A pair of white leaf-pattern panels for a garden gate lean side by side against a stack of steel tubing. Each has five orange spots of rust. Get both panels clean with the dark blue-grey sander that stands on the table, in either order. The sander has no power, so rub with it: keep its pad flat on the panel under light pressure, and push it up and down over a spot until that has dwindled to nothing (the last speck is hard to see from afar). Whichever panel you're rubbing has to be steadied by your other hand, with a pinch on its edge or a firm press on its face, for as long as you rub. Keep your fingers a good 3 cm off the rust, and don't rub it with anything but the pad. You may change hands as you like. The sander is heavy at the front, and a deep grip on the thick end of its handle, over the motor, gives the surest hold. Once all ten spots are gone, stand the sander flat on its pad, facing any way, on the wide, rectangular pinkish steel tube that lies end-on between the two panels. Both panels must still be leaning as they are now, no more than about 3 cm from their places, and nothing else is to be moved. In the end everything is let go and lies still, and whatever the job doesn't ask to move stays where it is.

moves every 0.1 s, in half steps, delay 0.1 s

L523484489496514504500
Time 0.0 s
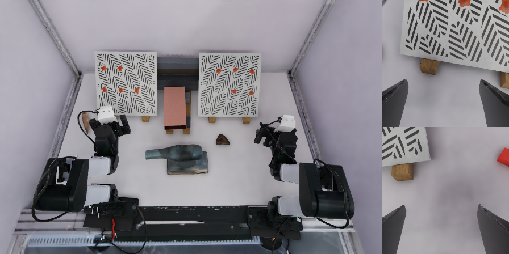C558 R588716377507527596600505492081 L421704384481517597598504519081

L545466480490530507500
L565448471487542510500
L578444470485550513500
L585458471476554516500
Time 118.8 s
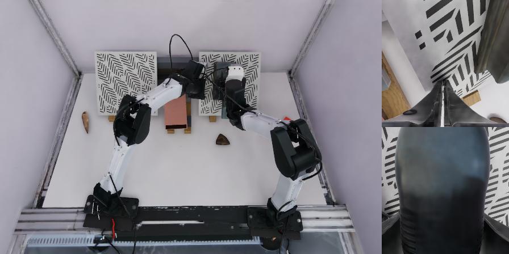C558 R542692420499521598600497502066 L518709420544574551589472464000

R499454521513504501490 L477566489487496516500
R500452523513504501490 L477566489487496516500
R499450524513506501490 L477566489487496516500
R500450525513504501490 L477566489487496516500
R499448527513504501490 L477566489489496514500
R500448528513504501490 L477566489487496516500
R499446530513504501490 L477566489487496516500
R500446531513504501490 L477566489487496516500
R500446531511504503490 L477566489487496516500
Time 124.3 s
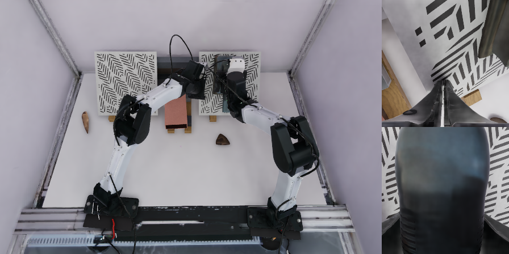C558 R543688426498520598600497503066 L518710420544574551589472464000

R500486503 L490526496494498506500
R500486503 L490526496494498506500
R499486501 L490524496494498506500
R499486501 L490526496494498506500
R499488501 L490524496494498506500
R499488501 L490524496494498506500
R499488501 L490526496494498506500
R499488501 L490524496494498506500
R496460499511502503490 L483546492492498511500
R491432494517502506490 L476568487489496514500
R489406492523502508490 L476568487489496514500
R484380487530502510490 L476568487489496514500
R488374458524502510490 L483550492492498511500
R491370429517500508490 L489532494494498509500
R485374432518496510490 L489532494494498509500
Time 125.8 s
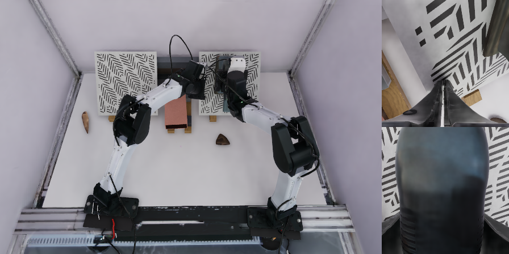C558 R545687425502522598600496498066 L518710420544574551589472464000

R474372424520490511490 L491522497497498506500
R464390420510486515490 L491522497496498507500
R463420407493484513490 L491524497496498507500
R460446398477482511490 L491524497496498507500
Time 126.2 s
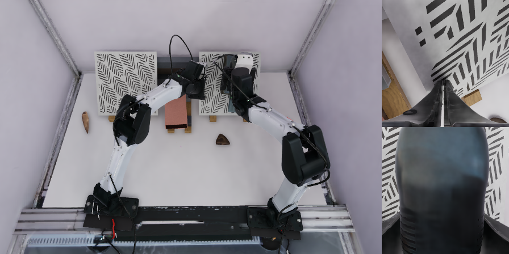C558 R551679418509524597600495492066 L518710420544574551589472464000

R457462396469482509490 L490524496496498507500
R453464400465480510490 L490522496496498507500
R450456403466480512490 L490524496496498507500
R450446408472480514490 L490524496496498507500
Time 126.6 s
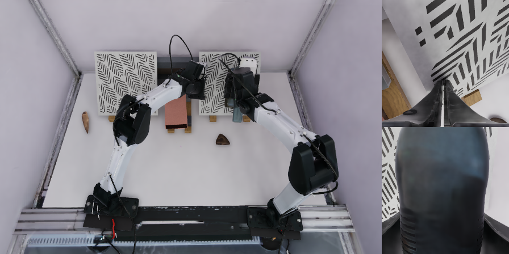C558 R553682406512543589599492491066 L518710420544574551589472464000

R449442413476480516490 L490524496496498507500
R449444421482480516490 L490524496496498507500
R447450434489480514490 L491524497496498507500
R447460440489480514490 L491524497496498507500
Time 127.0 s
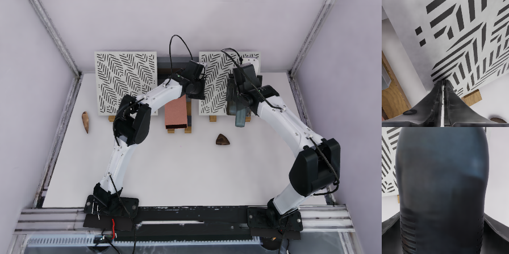C558 R554681397512560579599491491066 L518710420544574551589472464000

R449466441490480513490 L490524496496498507500
R450466442490480513490 L490522496496498507500
R450466445490480513490 L491524497496498507500
R449468447490480513490 L491524497496498507500
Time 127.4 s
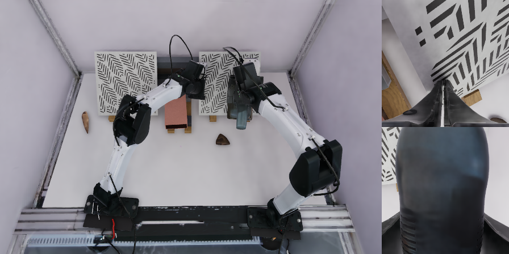C558 R555680393512565575599491491066 L518710420544574551589472464000

R450470448490480513490 L490522496496498507500
R452474449490480510490 L490522496496498507500
R452478452492480511490 L490524496496498507500
R453480456493480510490 L491524497496498507500
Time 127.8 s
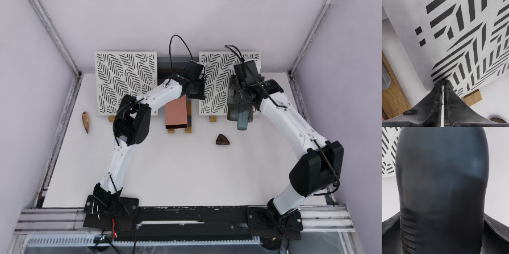C558 R554679390511569572599492492066 L518710420544574551589472464000

R452482461496482510490 L491524497496498507500
R452482464499482510490 L491522497496498507500
R452480466499482510490 L490524496496498507500
R452480466499482510490 L490522496496498507500
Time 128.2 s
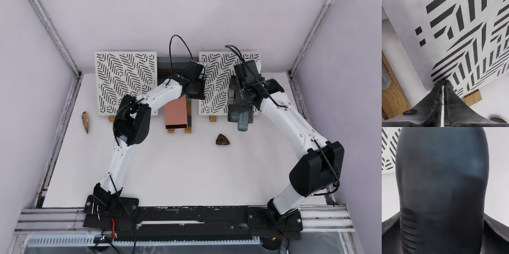C558 R555679389511570571599492492066 L518710420544574551589472464000

R455480469499482510490 L490524496496498507500
R467480473500486508490 L491524497496498507500
R486480486503492506490 L491524497496498507500
R503486497 L490524496496498507500
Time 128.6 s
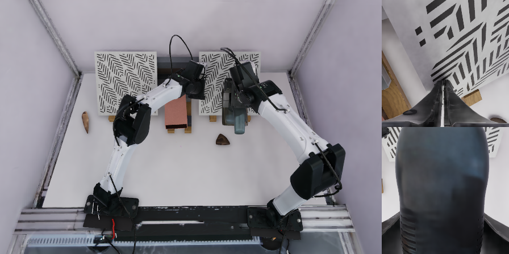C558 R548678384502571570600496501066 L518710420544574551589472464000

R509496506 L490524496496498507500
R506506508 L490524496496498507500
R504510507 L490524496496498507500
R504510507 L491524497496498507500
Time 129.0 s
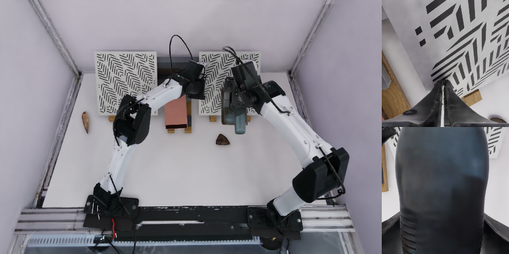C558 R548675384501570571600497501066 L518710420544574551589472464000

R504510507 L491522497496498507500
R504510507 L490524496496498507500
R503510506 L490522496496498507500
R503510506 L491524497496498507500
R501510507 L491524497496498507500
R500510506 L490524496496498507500
R500508506 L491494489501496507514
R500508506 L490464482507492507509
R500508506 L490436476514490508507
R500508506 L483406477521486507505
R501504504 L491368480528488500507
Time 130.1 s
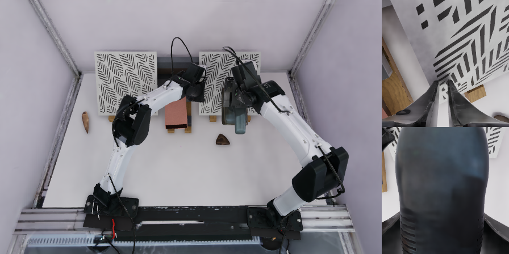C558 R548676384501571571600497501066 L515712417538577551591477466008

L501334482534490494506
L518330493534496486509
L533342496531500480508
L520348489534500480506
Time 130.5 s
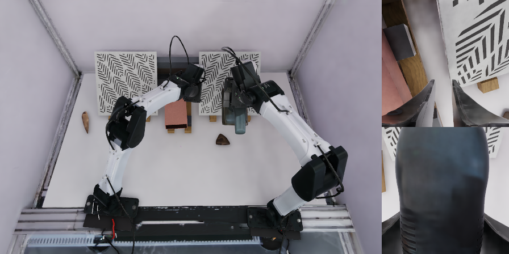C558 R548676384502571571600496501066 L509708415527577557595487472017

L500348483535498481500
L504354484534500480500
L523348500535504476500
L540360511532506473500
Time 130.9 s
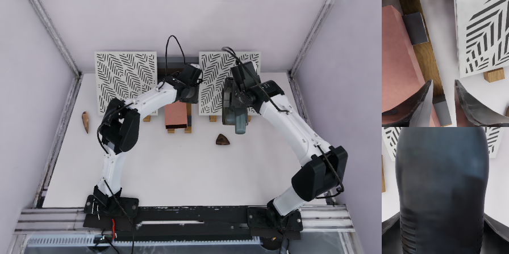C558 R548676384502571571600496501066 L504702411523576561596491475022

L525362503535504476500
R477496506501496501490 L500356492538502479508
R477496506 L501356493537504477508
R479496507 L516352501537504474505
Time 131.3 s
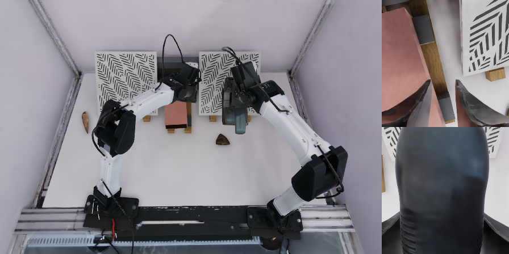C558 R548677384502571571600496501066 L501699410521574564597493476027

R482494507 L535362513535506473500
R462488510504490504490 L513370504535504476500
R441482515504484504490 L486366494538502479500
R421480520507480504490 L462354488542500480507
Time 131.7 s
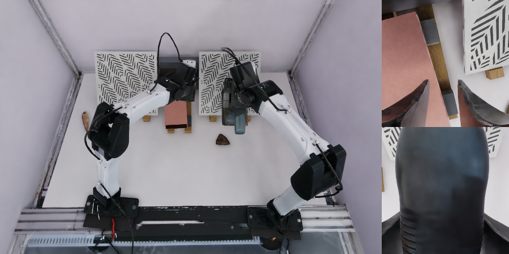C558 R547678384502572570600495501066 L499695409521570568597494476030

R428476519507482504490 L477346500542500477507
R446470514507486507490 L500352514539502474505
R449464514509486508490 L496364513541502476500
R439460519509484508490 L476376502539502480500
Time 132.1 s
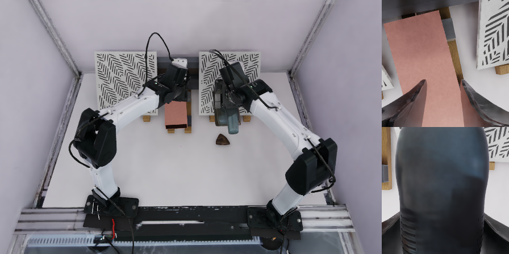C558 R540679386499572569600494508066 L492688407519565574597496478037

R441462517509484508490 L476378499537502480500
R427468515506480508490 L467358502544500479508
R419470510506476508490 L463352503548500477508
R411468513506474508490 L449364495548500480506
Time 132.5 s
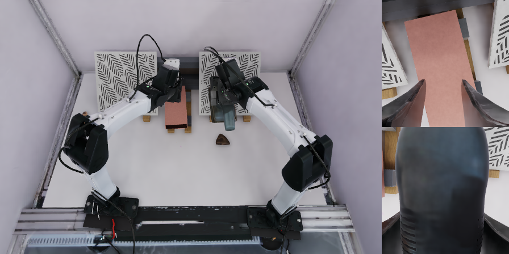C558 R535677389496570571599494512066 L483685405517561577598499480042

R405466513504472510490 L438366495549498481508
R402466511504470510490 L438366498552498481507
R402466508503470511490 L441370498552500481505
R405470505503470511490 L441376498552500484507
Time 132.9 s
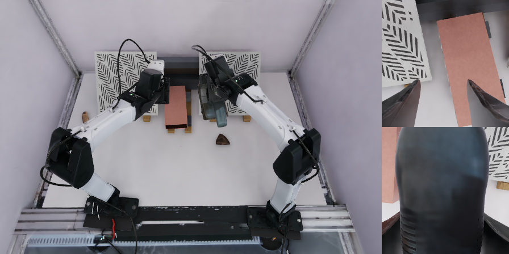C558 R525677392489569571598494521066 L469681402512554584599501485052

R405472502501472510490 L439378499552502484507
R405474502501472510490 L441382498552504484506
R405480502500474508490 L442384496554506486508
R405484499500474508490 L443384495554506486508
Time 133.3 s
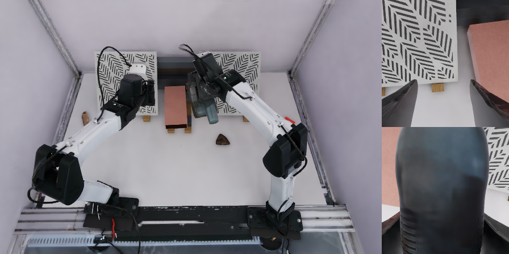C558 R516677395484569570596494528066 L456679400506546589600504492058

R408486496497476509490 L446386495554508488505
R411492493496478507490 L446384495555508490508
R414496491496480507490 L448386496557510491507
R421498489496482507490 L453386496555512493505
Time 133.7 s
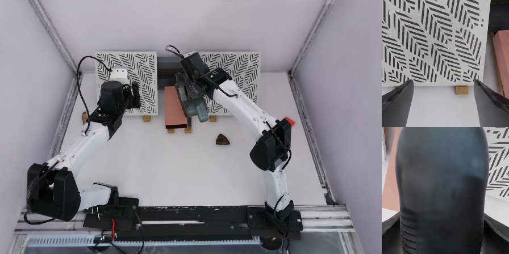C558 R504680398479570568593494535066 L439677397499536593600504499070

R436492485496484507490 L477388500549514493500
R443488483496486507490 L490386501548516494507
R452482483497486509490 L499390501547518495507
R455476483499488510490 L496396499545516497505
